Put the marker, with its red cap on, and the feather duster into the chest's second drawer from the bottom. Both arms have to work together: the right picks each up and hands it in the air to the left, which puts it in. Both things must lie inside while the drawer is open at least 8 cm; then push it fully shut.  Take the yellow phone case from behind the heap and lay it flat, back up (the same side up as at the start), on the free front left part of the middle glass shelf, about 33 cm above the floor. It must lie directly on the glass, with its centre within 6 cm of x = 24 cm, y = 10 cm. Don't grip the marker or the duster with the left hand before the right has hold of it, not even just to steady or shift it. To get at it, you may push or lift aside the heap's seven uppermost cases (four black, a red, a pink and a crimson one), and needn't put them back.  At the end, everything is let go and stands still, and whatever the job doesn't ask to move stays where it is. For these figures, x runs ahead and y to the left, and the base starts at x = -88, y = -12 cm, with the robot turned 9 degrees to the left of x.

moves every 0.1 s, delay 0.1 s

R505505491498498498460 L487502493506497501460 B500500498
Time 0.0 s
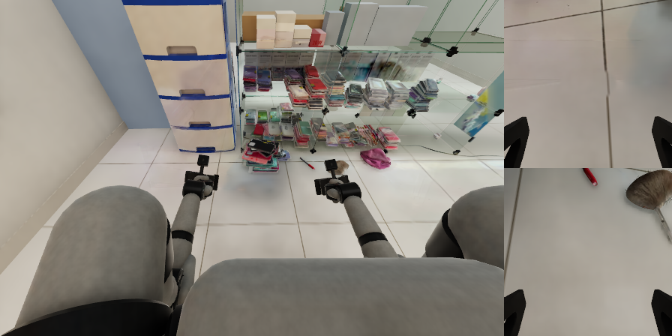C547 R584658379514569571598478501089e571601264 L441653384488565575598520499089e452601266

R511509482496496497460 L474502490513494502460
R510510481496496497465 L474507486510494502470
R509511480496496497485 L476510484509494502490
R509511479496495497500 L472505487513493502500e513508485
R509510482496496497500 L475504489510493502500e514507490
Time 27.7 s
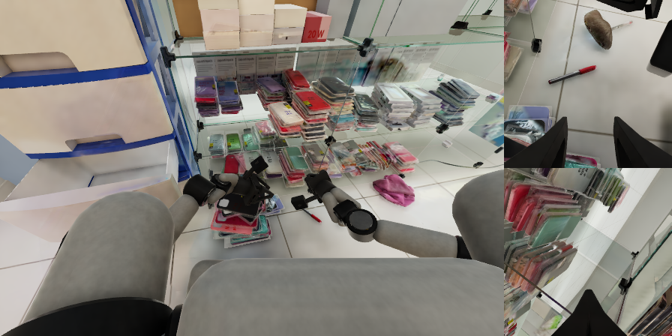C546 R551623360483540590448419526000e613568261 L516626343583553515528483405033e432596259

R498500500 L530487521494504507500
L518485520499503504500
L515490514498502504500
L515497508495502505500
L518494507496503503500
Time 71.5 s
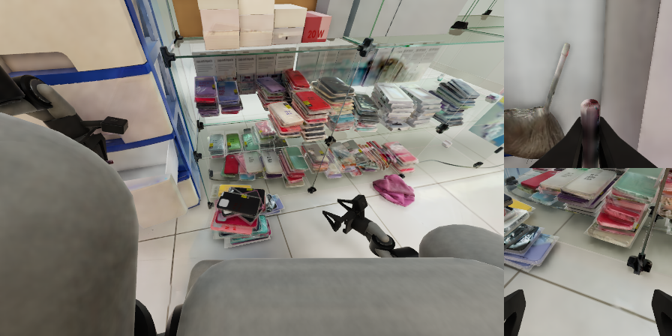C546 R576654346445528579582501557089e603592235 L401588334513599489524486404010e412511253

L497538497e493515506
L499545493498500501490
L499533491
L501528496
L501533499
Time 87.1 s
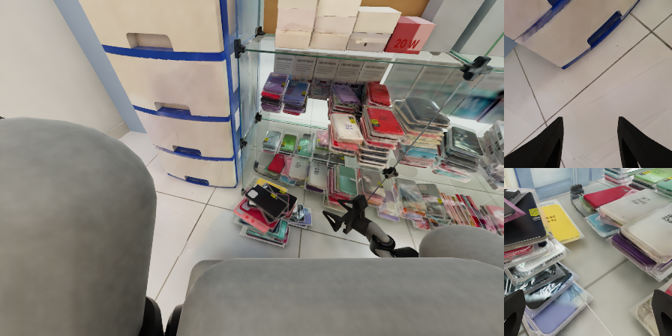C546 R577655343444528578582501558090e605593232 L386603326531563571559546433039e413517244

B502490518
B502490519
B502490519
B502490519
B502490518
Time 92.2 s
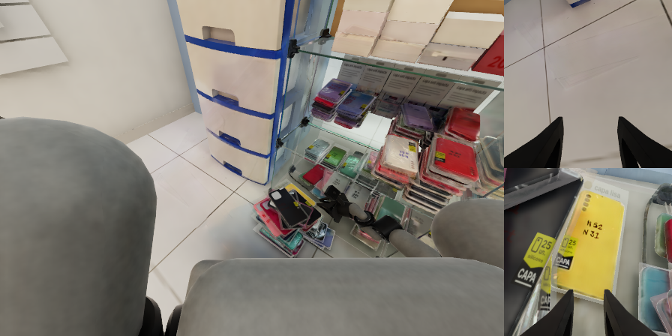C547 R571665354446559560560477577021e604591249 L387602327531563571558546433039e413516245

R484510525491497492500
R482510527489499494500
R479507529489501497500
R480506527489502499500
R483505522491502499500
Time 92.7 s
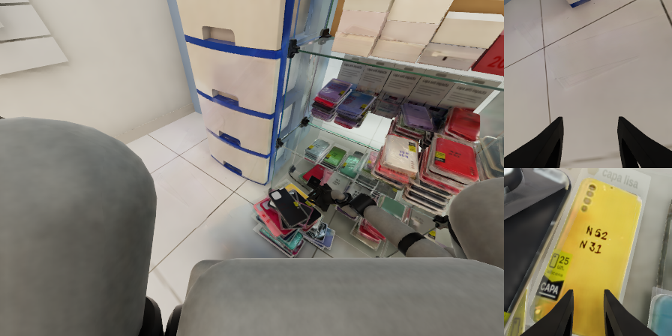C547 R563672365452575546556486581021e597593263 L387602327531563571558546433039e413516245

R489502513495501499500
R491502510496501500500
R492505508495501499500
R492505509495501499500
R489501510496500500500
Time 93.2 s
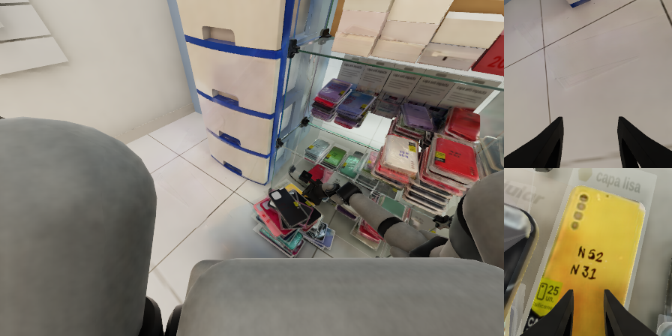C547 R559675370455580539559494581021e590592273 L387602327531563571558546433039e413516245

R493501508496501500500
R494502506497501499500
R494502506497500499500
R494502506497500500500
R495501506497500500500
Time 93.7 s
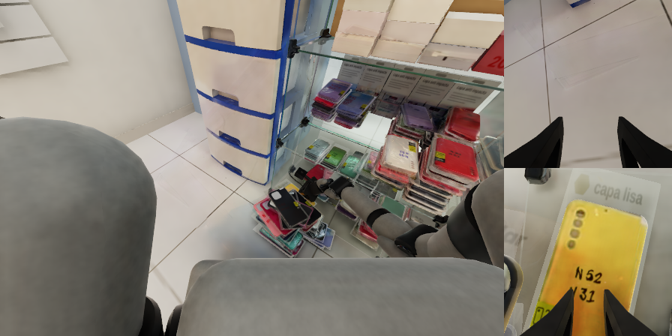C547 R556676373456583535560498580021e585592278 L387602327531563571558546433039e413516245

R497500504
R499499502
hold
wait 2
R501502501
R501505500
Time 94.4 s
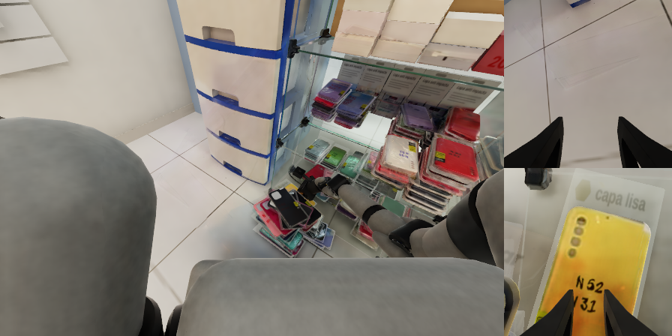C547 R555676374456583533560500580021e583591281 L387602327531563571558546433039e413516245

R500505499
R500504500
R501506500
R501505499
R499503500
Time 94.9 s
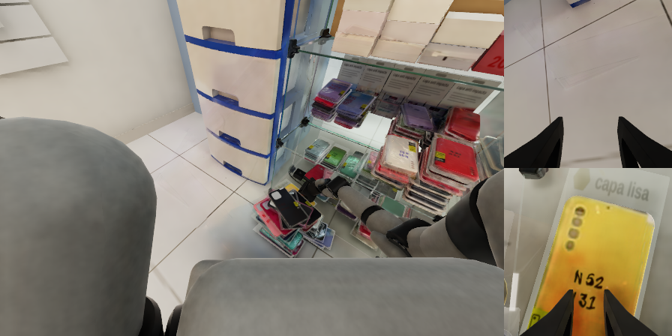C547 R556679374456584533560500580021e582591281 L387602327531563571558546433039e413516245

R499503501
R499503501
R500503501
R500504500
R500504500
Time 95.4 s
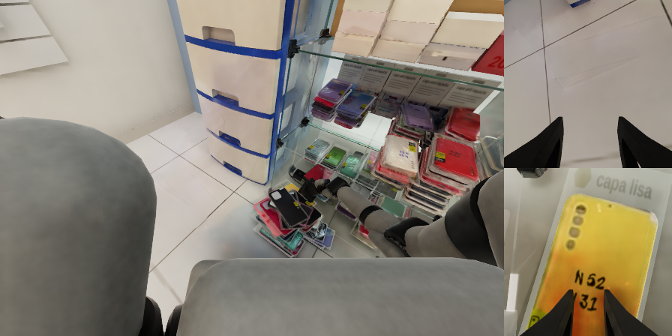C547 R555680374456584533560500580021e581591282 L387602327531563571558546433039e413516245

R500500500
R500500500
hold
R499501499
R502503498
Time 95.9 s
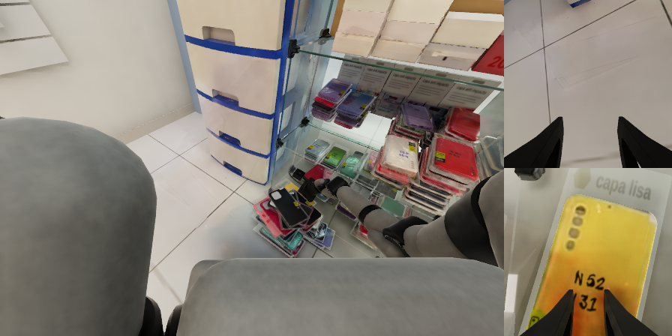C547 R555680375456583533560500580021e581591283 L387602327531563571558546433039e413516245

R505505497
R507504502
R509503506
R511503507
R509503508
R507503506
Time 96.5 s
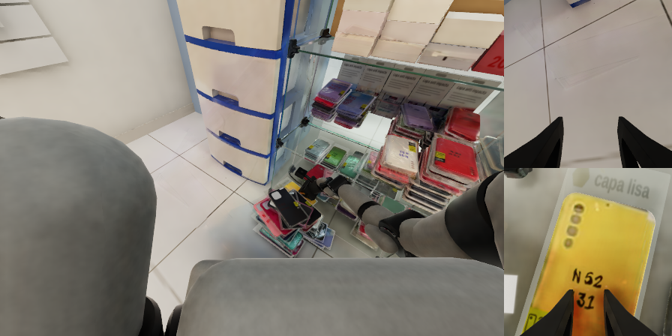C547 R558680377455583533560500580021e579589285 L387602327531563571558546433039e413516245

R504502503
R497495500
R493487499
R496488503502506501540
R503496506503511502540
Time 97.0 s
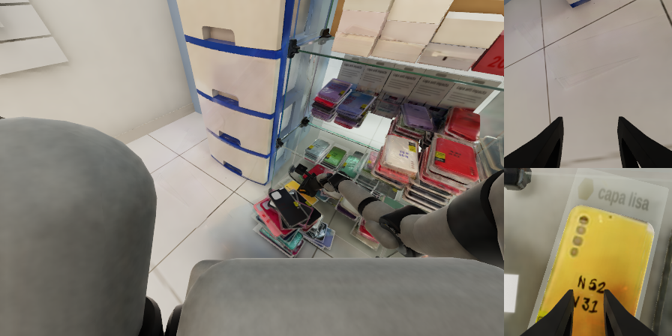C547 R557676380455583534561500580028e579588286 L387602327531563571558546433039e413516245

R505504502502512503540
R503503503502511503531
R500499506502511503519
R500497507502511503507
R498498505502509502500
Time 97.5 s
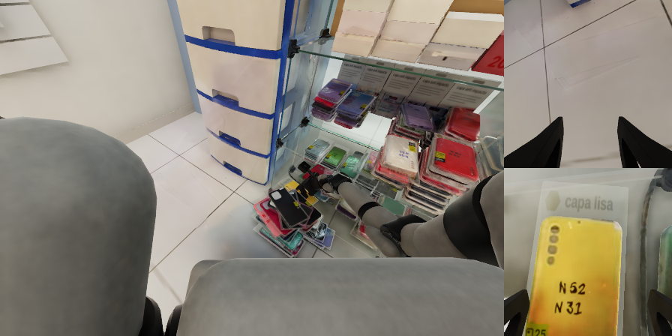C547 R560675382460580545575500567084e580591283 L387602327531563571558546433039e413516245

R499501502501505501500
R499502500
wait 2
R501502499
R501502499
R500502499
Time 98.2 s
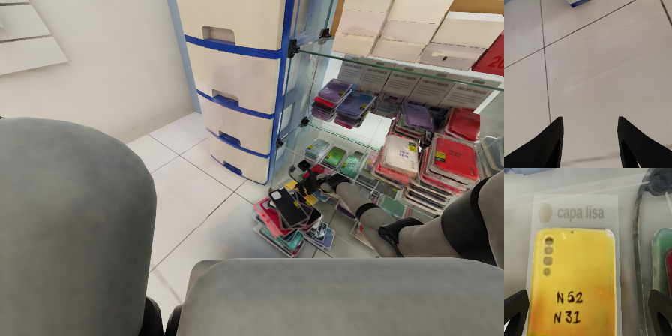C547 R559674383462579548578500562085e579592283 L387602327531563571558546433039e413516245

hold
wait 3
R498507499498500499500
R495514499496501497500
R493513496495501496500
R490504498497500497500
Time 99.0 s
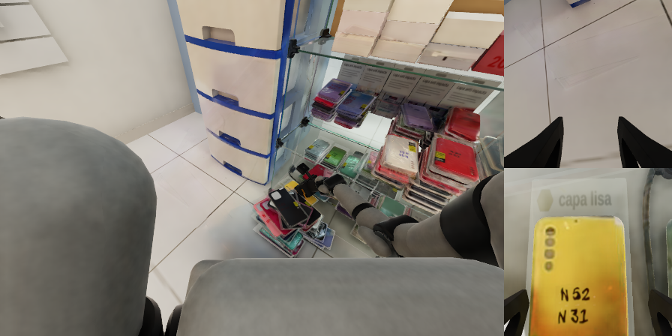C547 R559678382464581546579501561085e577592284 L387602327531563571558546433039e413516245

R494502501
R496506501
R499506501
R501504501
R501501503
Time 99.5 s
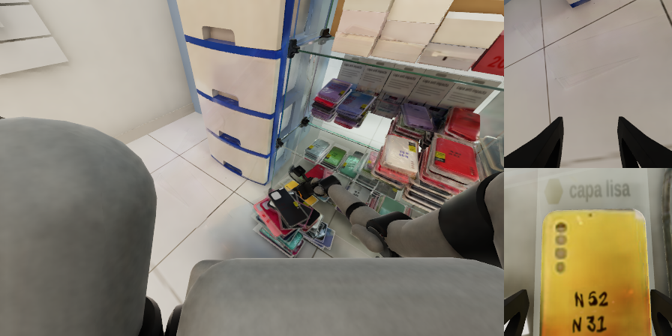C547 R556682380466583544580501560085e573591286 L387602327531563571558546433039e413516245

R501501503
R501500502500499499481
R500500501500499499481
R500500501500499499490
R500500501500499499494
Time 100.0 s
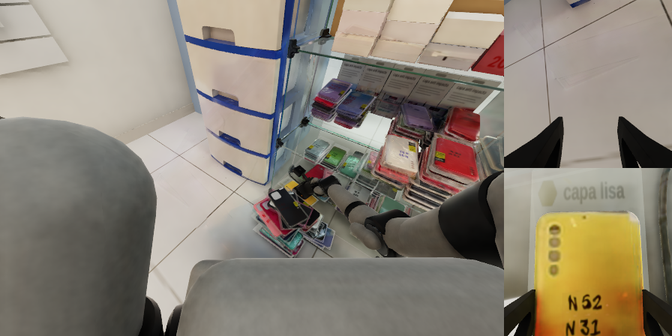C547 R556682381466583544580501560071e572591287 L387602327531563571558546433039e413516245

R500500500500499499495
R500501500500499500495
R500500500500499500505
hold
R502493501
